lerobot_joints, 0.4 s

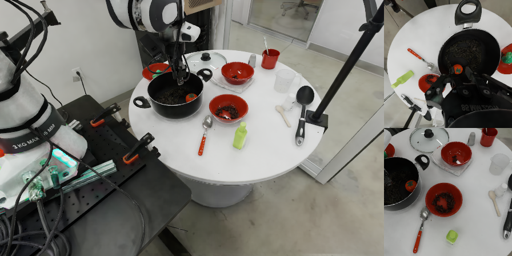R joints -7 23 9 -141 -16 164 35, 465 38 169, -1 0 -100, 31 95 0, 39. Camera 54 -466 614, 45 48 -75, 70 -72 -4
{"j1.pos": -7.2, "j2.pos": 23.4, "j3.pos": 9.1, "j4.pos": -141.4, "j5.pos": -15.9, "j6.pos": 164.2, "j7.pos": 35.0, "grip.pos": 44}

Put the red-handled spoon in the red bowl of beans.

{"j1.pos": -19.2, "j2.pos": 22.1, "j3.pos": 11.1, "j4.pos": -146.0, "j5.pos": -19.9, "j6.pos": 167.4, "j7.pos": 13.1, "grip.pos": 40}
